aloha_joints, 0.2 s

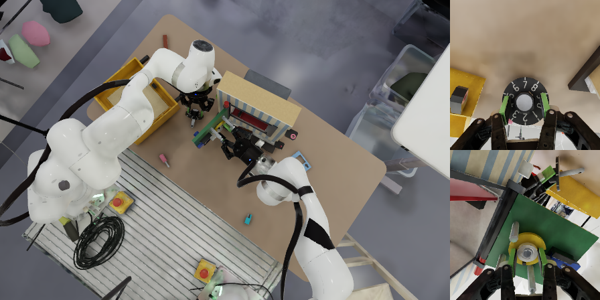R joints -44 50 78 -121 85 145 2, 530 29 190, 10 100 2, -86 9 -50, 33. L joints -46 37 40 -88 -31 92 -23, 551 191 46, -42 -11 -90, 38 -92 -7, 46. Camera 361 -111 1267, 11 8 -99, 59 -81 0
[-0.811, 0.638, 0.692, -1.532, -0.549, 1.604, -0.397, 0.57, -0.766, 0.879, 1.353, -2.107, 1.484, 2.529, 0.043, 0.41]

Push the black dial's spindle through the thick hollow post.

[-0.813, 0.637, 0.691, -1.537, -0.549, 1.607, -0.397, 0.07, -0.766, 0.879, 1.353, -2.107, 1.484, 2.529, 0.043, 0.00]
